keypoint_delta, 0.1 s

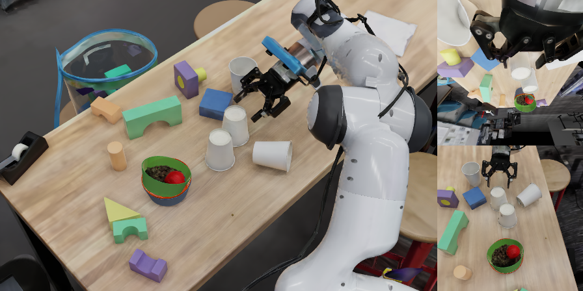R 67 1045 966, -75 45 -48, 55 1 -84, 77. Camera 1130, 0 78 63, 100 0 0

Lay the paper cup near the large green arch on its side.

R497468518522536505519533513
